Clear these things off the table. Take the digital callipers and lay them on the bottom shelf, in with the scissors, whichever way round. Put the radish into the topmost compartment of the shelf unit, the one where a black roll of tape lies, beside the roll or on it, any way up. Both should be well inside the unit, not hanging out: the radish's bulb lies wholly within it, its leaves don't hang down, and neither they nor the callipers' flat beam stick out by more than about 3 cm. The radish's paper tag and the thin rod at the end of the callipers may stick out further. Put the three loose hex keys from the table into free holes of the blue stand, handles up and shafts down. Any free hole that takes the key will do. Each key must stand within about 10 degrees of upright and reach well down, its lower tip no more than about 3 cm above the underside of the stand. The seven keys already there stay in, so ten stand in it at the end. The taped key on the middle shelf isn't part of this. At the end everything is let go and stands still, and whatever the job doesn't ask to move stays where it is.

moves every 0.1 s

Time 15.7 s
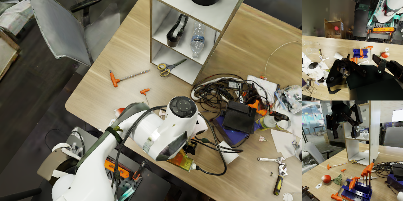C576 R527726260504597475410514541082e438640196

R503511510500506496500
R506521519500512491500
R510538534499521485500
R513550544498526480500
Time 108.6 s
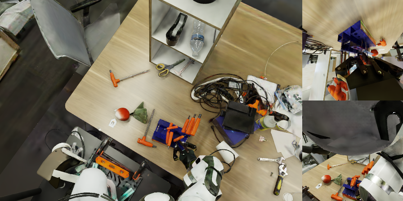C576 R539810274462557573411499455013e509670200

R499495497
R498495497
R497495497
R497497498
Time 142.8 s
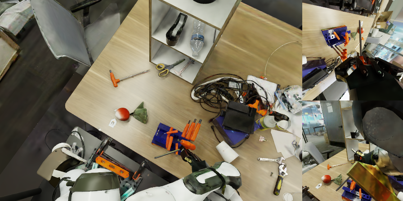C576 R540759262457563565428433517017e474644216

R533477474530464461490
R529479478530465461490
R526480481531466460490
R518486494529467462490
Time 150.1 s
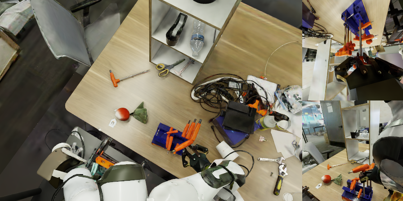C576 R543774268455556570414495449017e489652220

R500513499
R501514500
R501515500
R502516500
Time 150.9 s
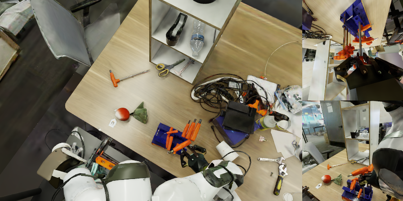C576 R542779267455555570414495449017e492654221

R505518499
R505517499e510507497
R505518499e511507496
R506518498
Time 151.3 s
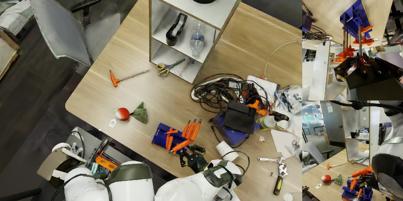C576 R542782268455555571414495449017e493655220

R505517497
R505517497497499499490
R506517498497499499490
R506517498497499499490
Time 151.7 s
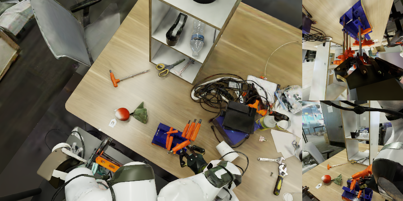C576 R542784268455554571414495449017e495656220

R506518498497499498490
R506519498497499498490
R505518498497499498490
R506518498497499498490e510508497
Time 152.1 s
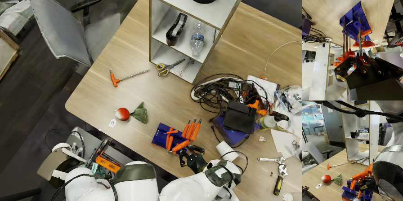C576 R542786268455555570414494449017e496657220

R505521498497499498490e511509496
R505523497497499498490
R504526496496499498490
R504529495496498498490
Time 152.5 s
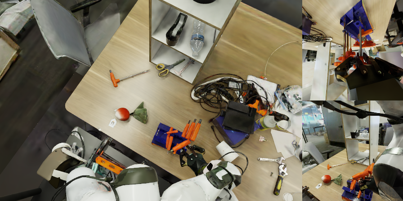C576 R542786268455553572414495450017e497657218

R500500500500500500490
R500500500
hold
hold
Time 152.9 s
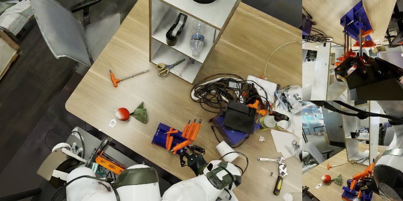C576 R543786268455553572414495450017e497658218

hold
R500499500500503500490
R500499500500506499490
R500501500500509499490
R500503500499511499490
R499506500499509498490
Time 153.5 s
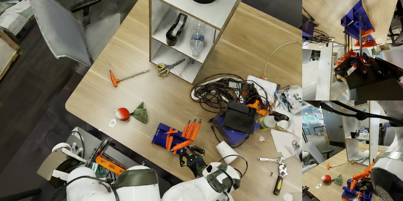C576 R543786268460552576410494456017e497657217

R498508500498507498490
R498510499498505497490
R498511499498503497490
R498509499498502498490
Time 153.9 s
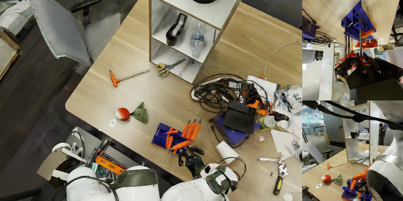C576 R543788268463552577409495460017e497657217

R499511498498501498490e501500495
R499514498498501498490e503502494
R498514498498501498490
R498516497497500498490
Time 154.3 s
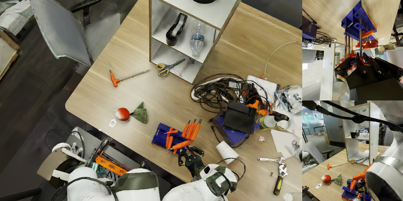C576 R543788268464551578408495461017e497657216

R498518497497500498490
R498520497497500498490
R498522497497500498490
R498521497497500498490
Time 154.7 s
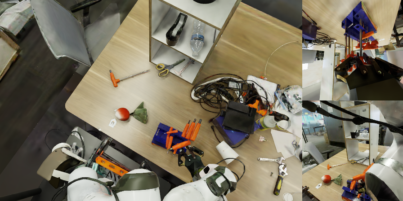C576 R543790268464551578408495461017e497657215

R498519497497500498490
R500500500500500500490
R500500500
hold
hold
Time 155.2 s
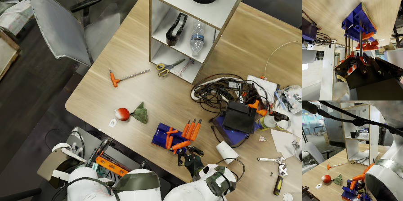C576 R543790268464551578408495461017e498658215

R500500500500500500514
R500500500500500500512
R500500500500500500512
hold
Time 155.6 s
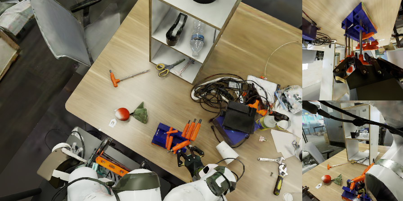C576 R543790269464551578408495461029e498658215

hold
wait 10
R505498489497500499500
R510495478495500498500
R512489472492500497500
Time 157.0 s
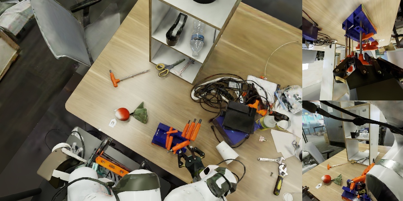C576 R544790266465552578408496461029e497657215

R512483470490500496500
R509473475489500496500
R506467480488500496500
R502457485485500496500
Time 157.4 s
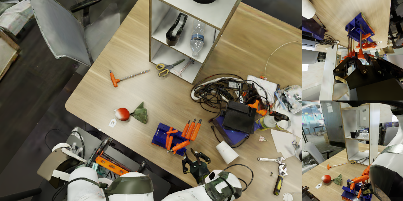C576 R549782260467559574408498461029e491653213

R498449487483500495500
R488455505480492492513
R479463522477485488513
R467487546476476486510
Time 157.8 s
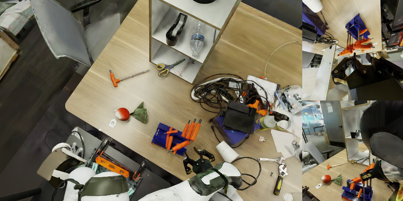C576 R547768262465572560412498452041e478645215

R459507564475469484500
R455526573476465485500
R456538575477463485500
R461544573479464486500
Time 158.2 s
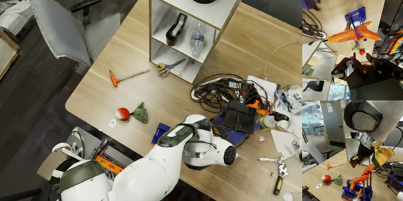C576 R531772284460587528436495423042e471644223

R467548571481464487500
R471549573483465488500
R473549576484466488500
R471549579485467487500
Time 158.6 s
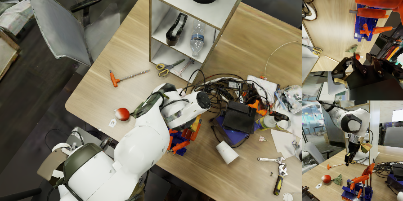C576 R518783304466594496469485406042e475649236

R469549581485467485500
R463547582487469482500
R458545581489470479500e500543566
R449539576493474474500e482534559
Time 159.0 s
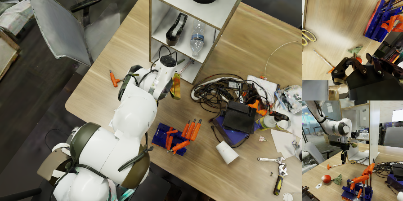C576 R504795325488596474498474403042e475658253

R443534571497477469500
R434525563504481464500
R428518557511483460500
R425509555518483460500
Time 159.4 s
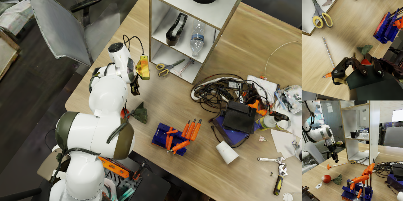C576 R483801343529593477510473404042e462663266

R422503553522481462500
R425502554526479467500
R428503555528477472500
R446524545523480480500
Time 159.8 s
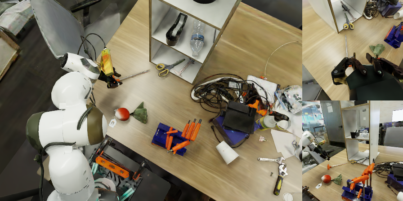C576 R459800357562578508525490404042e443665271

R461544536518484487500
R481559524511491494500
R492565519507495498500
R497560515504497500500
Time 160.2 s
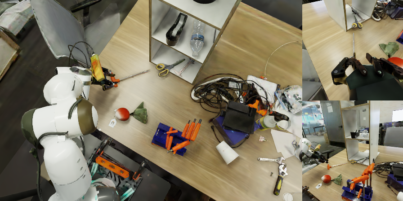C576 R453813361567571521533496406042e435674277

R496551515503498501500
R493535514503498501500
R491521513504498501500
R491512511504497501500
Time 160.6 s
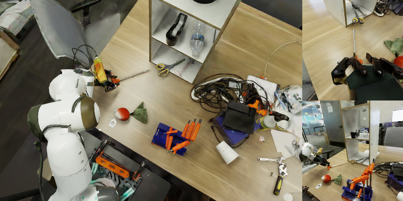C576 R454822362568571521533496406042e434681281

R491507510504497501500
R492507508503497501500
R492507507503498502500
R493507505502498501500
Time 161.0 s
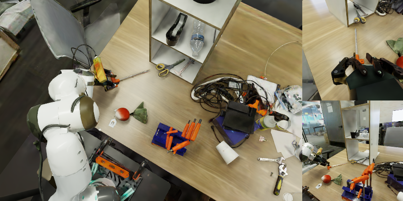C576 R453822364567571523534499406042e434682282

R495506503
R498504502
hold
hold
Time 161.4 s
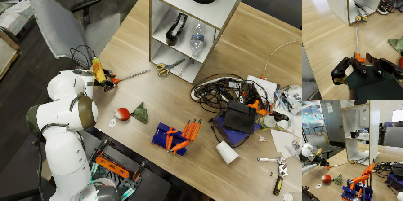C576 R452824365566571525535499406042e433683282

hold
hold
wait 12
R505502502
R509505505
